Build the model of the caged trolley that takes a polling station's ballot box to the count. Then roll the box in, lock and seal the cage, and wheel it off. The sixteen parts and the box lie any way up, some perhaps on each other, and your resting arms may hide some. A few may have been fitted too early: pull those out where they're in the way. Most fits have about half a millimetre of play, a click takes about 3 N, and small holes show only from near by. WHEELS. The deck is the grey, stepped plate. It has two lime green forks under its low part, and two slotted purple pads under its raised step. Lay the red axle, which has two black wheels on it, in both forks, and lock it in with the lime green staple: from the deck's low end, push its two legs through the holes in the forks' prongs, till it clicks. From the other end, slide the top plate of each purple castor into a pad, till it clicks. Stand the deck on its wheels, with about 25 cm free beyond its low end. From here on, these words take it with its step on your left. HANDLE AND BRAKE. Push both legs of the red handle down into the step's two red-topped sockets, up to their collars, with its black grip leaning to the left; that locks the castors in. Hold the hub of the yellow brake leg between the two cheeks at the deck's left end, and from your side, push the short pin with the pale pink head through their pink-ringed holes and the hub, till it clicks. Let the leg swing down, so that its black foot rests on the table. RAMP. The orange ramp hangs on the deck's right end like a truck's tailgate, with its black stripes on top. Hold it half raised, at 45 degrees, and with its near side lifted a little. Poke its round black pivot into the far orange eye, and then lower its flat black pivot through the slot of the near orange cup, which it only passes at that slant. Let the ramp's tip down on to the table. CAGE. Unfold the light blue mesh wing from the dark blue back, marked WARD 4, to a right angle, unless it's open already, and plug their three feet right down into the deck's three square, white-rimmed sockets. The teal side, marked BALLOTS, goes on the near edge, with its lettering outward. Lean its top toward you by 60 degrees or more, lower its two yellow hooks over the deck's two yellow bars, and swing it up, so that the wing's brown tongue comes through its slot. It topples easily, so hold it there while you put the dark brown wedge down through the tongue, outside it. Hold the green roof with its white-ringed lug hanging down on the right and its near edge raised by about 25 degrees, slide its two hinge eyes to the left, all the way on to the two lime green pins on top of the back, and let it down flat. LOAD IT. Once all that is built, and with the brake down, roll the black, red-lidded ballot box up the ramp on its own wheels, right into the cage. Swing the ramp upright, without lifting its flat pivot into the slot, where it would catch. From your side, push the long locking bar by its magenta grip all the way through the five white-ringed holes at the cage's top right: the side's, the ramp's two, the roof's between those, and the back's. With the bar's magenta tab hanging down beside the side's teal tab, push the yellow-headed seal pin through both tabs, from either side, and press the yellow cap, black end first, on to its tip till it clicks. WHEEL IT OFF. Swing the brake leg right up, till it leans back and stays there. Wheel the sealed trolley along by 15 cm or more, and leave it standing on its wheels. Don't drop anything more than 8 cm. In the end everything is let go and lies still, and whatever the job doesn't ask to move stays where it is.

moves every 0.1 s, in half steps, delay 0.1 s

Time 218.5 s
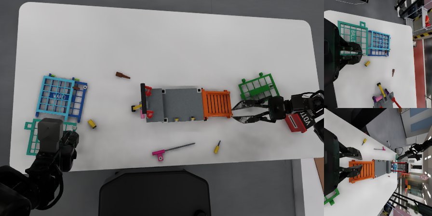C576 R599698282415553493491500600022e661613222 L461701260504588548600500493004e420582181

L502510484
L501510494
L502512502
L502516502
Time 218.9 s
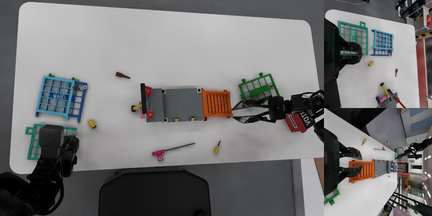C576 R599698282415553493491500600022e661613222 L462704257504588547600499492004e420583181

L499512506
L499508506
L501508506
L501508506
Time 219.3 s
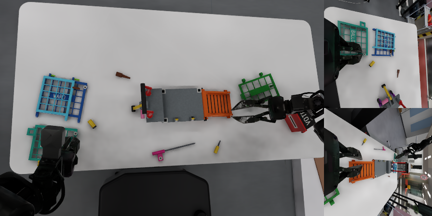C576 R599698282415553493491500600022e661613222 L461706256504588546600500492004e421587179

L500504508502500500516
L500498508502500500516
L501496506502500500514
L500496508502500500506
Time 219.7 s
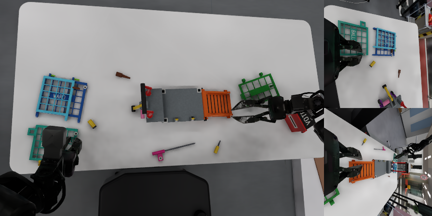C576 R599698282415553493491500600022e661613222 L462707256504588546600500492016e421589178

L500496508
L500496508
L499498506
hold
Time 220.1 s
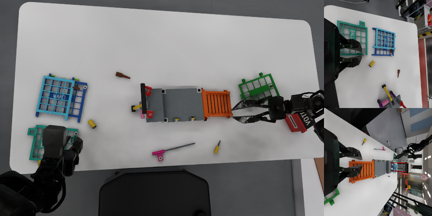C576 R599698282415553493491500600022e661613222 L462707257504588547600500492019e421589178

hold
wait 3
L499490496
L498482489
L498474479
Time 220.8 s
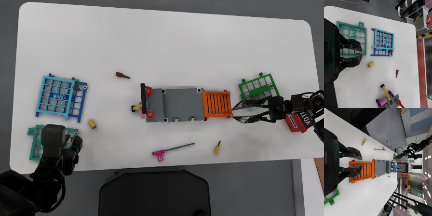C576 R599698282415553493491500600022e661613222 L461704258504587548600500492019e421586180

L500468473494502501500
L497472497485502501500
L494476525479502502500
L486478554485500503509
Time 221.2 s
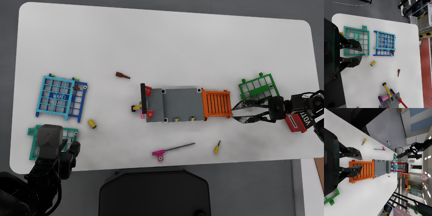C576 R599698282415553493491500600022e661613222 L461700255503593538600500491019e421583183

L493484558492500500509
L501490570486498497507
L501488580486500499500e542612567
L500488590486500499500
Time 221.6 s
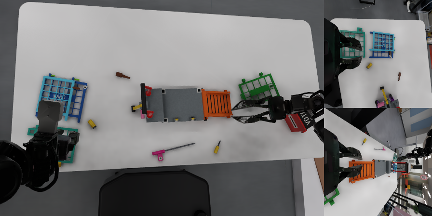C576 R599698282415553493491500600022e661613222 L458699265502596527600500491027e427606185

L499492588482500500500
L496494581482500500500
L498492553492500500500
L497494540492500500500e517478563
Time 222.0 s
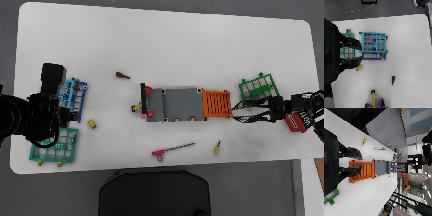C576 R599698282415553493491500600022e661613222 L458698279502599516600500491028e436615204

L497502534485502501500e521472570
L495500540487502503500
L497498532491500502500
L499500524492500500500
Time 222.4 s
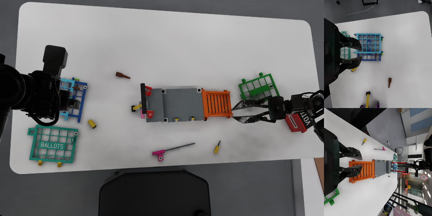C576 R599698282415553493491500600022e661613222 L457699285501600508599500490028e441611216

L498500518494500501500e512472538
L501500515494500501500e509468533
L490502510493500503500
L495502513493500503500
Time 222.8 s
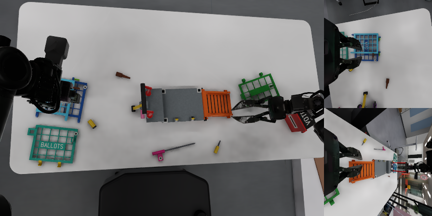C576 R599698282415553493491500600022e661613222 L456699288501600503599499490028e444608223

L499502514494502501500
L500500510e512474527
L499498504e503478515
L490500498
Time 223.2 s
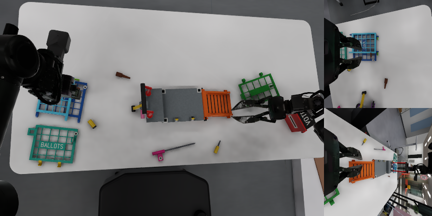C576 R599698282415553493491500600022e661613222 L457699291502600501599499489028e447605228

L495502497
L496502499
L496502499
hold
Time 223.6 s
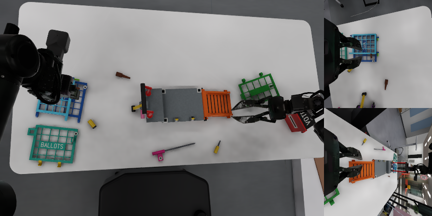C576 R599698282415553493491500600022e661613222 L457699291501600500599499489028e447604228

hold
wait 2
L500506500
L500512500
L500524500
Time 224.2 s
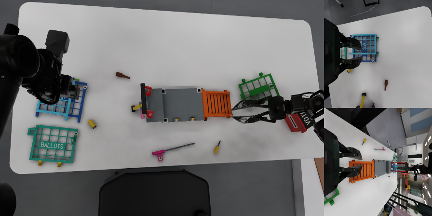C576 R599698282415553493491500600022e661613222 L456700291501600501599499489028e447604228

L502532498e510496510
L503526495e506492510
L495518497
L496516499
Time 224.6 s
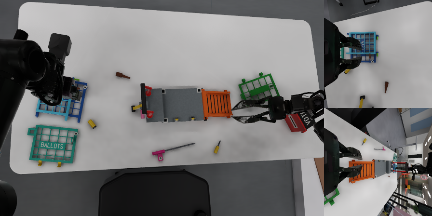C576 R599698282415553493491500600022e661613222 L456705291501600500599499489028e447604229

L500518498
L505518497
L503514495e508496508
L503514497e508494510
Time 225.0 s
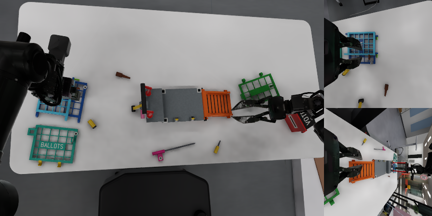C576 R599698282415553493491500600022e661613222 L457708291501600500599499489028e448604229

L496514499
L498510500
L502506498498500500473
L502504498498500500473
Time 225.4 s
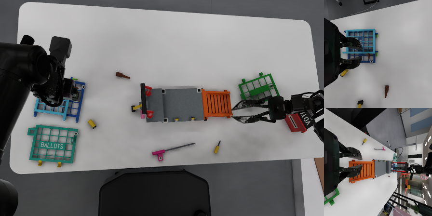C576 R599698282415553493491500600022e661613222 L455709291500600500599500490021e448603230

L507504497498500500480
L508506493498502500493
L508504493498502500493
L508504493498500500493
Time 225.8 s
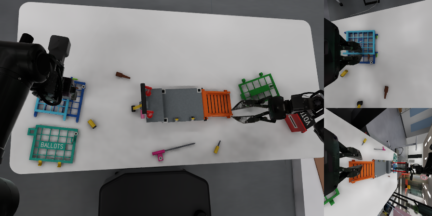C576 R599698282415553493491500600022e661613222 L455709291500600500599500490008e449603230

L508504493
L505504495
L505504495
L505504495
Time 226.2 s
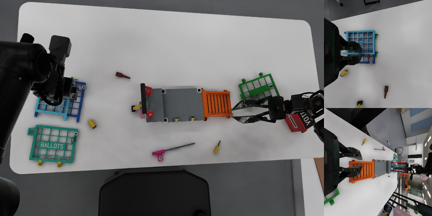C576 R599698282415553493491500600022e661613222 L455709291500600500599500490008e449603230

L505504495
L505504495
L505504495
L505504495
L505504495
L505504495
L505504495
L505504495
L505504495
L505494495
L505484495
L500466500
L492450507
L495450513
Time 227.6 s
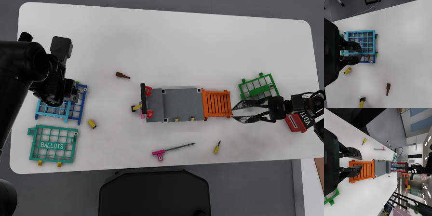C576 R599698282415553493491500600022e661613222 L457704289501600498599499489008e448602230

L495460513
L496476509e492478500
L494486509e494482501
L490494506
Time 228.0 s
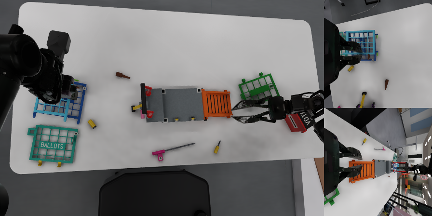C576 R599698282415553493491500600022e661613222 L457700290501600499599499489008e446599230

L492494507
L494494507
L494494507
L495496505
L497496503
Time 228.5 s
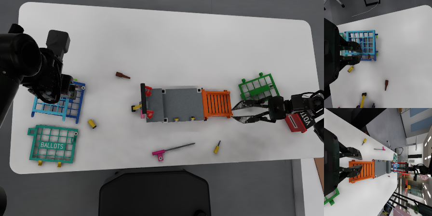C576 R599698282415553493491500600022e661613222 L456700290501600499599499490008e446598230

hold
hold
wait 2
L502492500499500494493
L502484498500500490493
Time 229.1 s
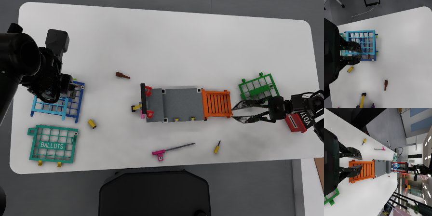C576 R599698282415553493491500600022e661613222 L457699291502600499599497490008e446598230

L502468498500500484493
L506458499497500477493
L505448503498500473493
L504446501496500470493
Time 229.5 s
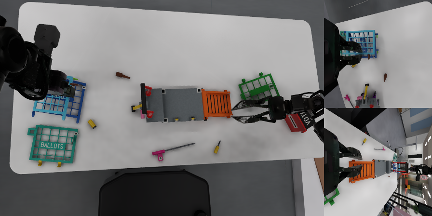C576 R599698282415553493491500600022e661613222 L458692290516599498598484490008e444594229

L502446498496500470493e495456505
L502446498496500470493e497458505
L495446497496500470493
L498448498497498469493
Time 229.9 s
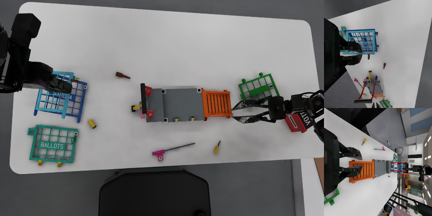C576 R599698282415553493491500600022e661613222 L461679290542591495590458490008e444587230

L500450498495498468493
L500450498495500466493
L502454500496500472493
L497458497497500479493
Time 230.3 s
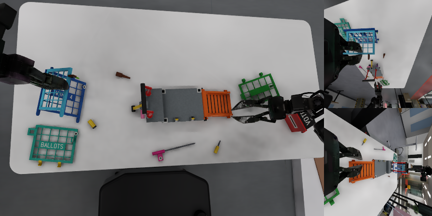C576 R599698282415553493491500600022e661613222 L462668290563577494577437492008e445584232

L500468500498500489493
L498480500
L502488500
L500496498
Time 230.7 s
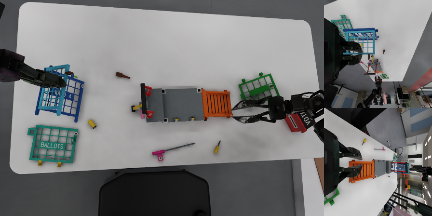C576 R599698282415553493491500600022e661613222 L462663290567574493574433493008e446583233

hold
hold
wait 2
L502484498
L502468498
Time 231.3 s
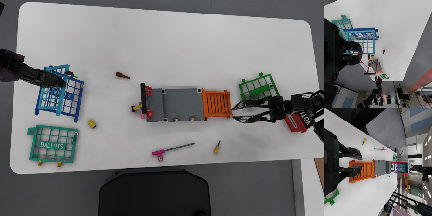C576 R599698282415553493491500600022e661613222 L462663290566574493574433493008e445583232

L506444499503500497493
L511430498
L510434500503500497493
L518436500506500493493
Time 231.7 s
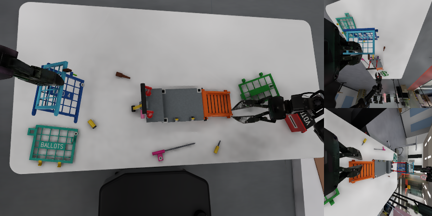C576 R599698282415553493491500600022e661613222 L463651289568573494573432492008e441577229

L521434497508496490493
L525428497510496490493
L531428497511496488493
L540430495512496484493e473476463
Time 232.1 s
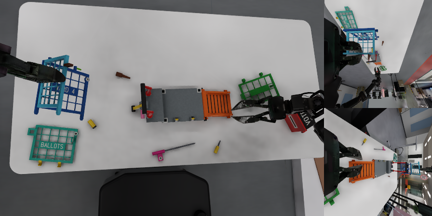C576 R599698282415553493491500600022e661613222 L468638288573569500568427491008e437573223

L539434492512496484493e474480461
L537444490513496489493
L548446488513496487493
L552448487512496484493
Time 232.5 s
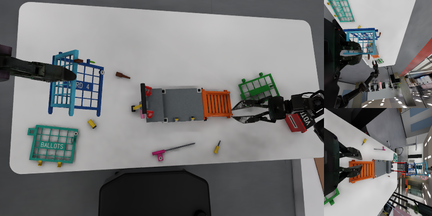C576 R599698282415553493491500600022e661613222 L476627287579561507562422487008e432571216

L555460484512496484493
L559466482512494484493
L560470481512494484493
R496490501502500498500 L562482479512496484493
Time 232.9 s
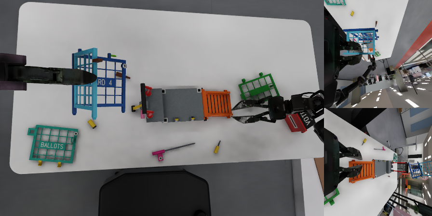C576 R599698282415553493491500600022e661612222 L490617284585549516552416482008e426574205

R491478502505500497500 L566490478512496484493
R489470502505498497500 L569492474509496486493
R483456502508496493500 L571498475510496484493
R474444505510498492500 L573504475510496484493
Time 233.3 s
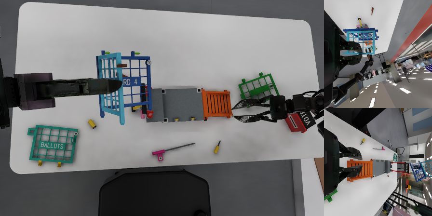C576 R598694283417556494491497600022e665608221 L501614281589539523544413476008e423577196

R470432508510498492500 L572510473510496484493
R464434504510496490500 L570518472510496484493
R459432507513496489500 L570524472510496482493
R457430509515496489500 L570528472510496482493
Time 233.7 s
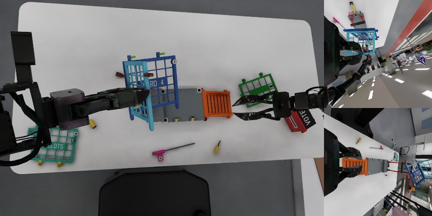C576 R592683284422562497489491599022e671599218 L515615278592526530535411470008e421580189

R472452506510496494500 L542520479504498491493
R468458507510496494506 L537528480504498491493
R459456509513498489506 L546534488509494486493
R442438512517496487505 L559550474508496481493
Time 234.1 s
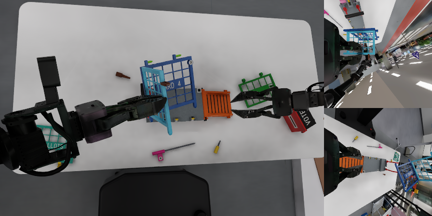C576 R585673286427569501487484598026e673593218 L526620275592514535527411463008e421582187

R464458506512496492500 L539534480503500488493
R461466508512496492500 L531542482502500490493
R452468512513498487500 L533548491509496488493
R429452513518494485500 L544568479507496485493
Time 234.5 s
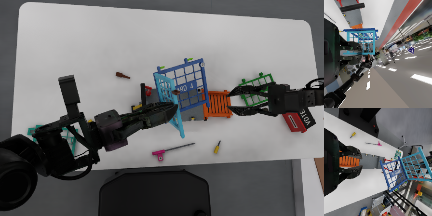C576 R578667287433574506484478596028e672590219 L532627273593505537521411459008e422585190

R453466508512494492500e487504520 L528546484502498490493
R451474508512494490500e483508523 L518548485499500494493
R444482510516498485500 L515552495503498495493
R419468506520494486500 L521568490501500494493
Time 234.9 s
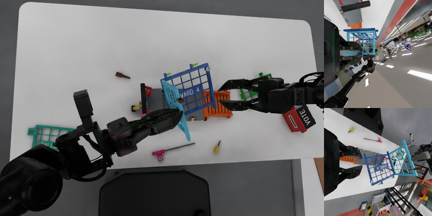C576 R567661290441580513479469593028e668589226 L537637271592497540516412455008e424591197

R422470509520494484500 L514556491
R426478510520492482500 L508542493e510528510
R435486508518492484500 L505528495e505522503
R458492503510496490500 L505516497
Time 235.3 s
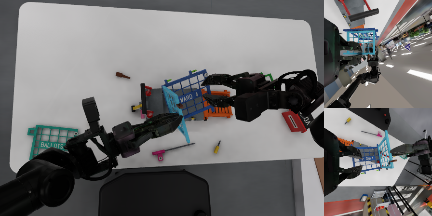C576 R555657293449583521473461588028e660589235 L539646270592495539515412455008e426596201

R467496503508498492500 L504506499
R470498506510498490500
R465498502510496490500
R473498502508496492500
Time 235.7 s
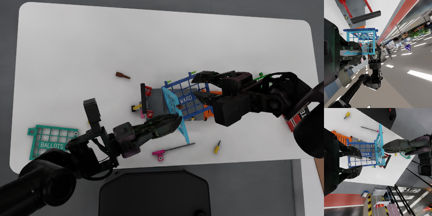C576 R548656294456585527468456584028e652588242 L539647270592496539515412456008e427598201

R477498501508496493500
R484500500505498495500
R484500500505498495500
R483500502508498493500
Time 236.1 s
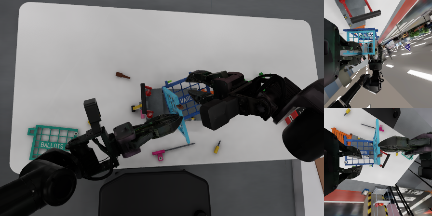C576 R545656295458586530465455582028e647587245 L540647270592495539514412455008e427598201

R481500502508498493500
R484500498505498495500
R490500498
R496500499
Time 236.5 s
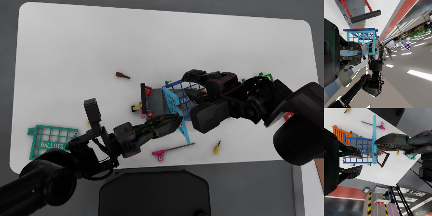C576 R543656295461586533463452580028e643586248 L540647270592495539514412455008e427598201

hold
hold
R496506501
R493510505
R492520508
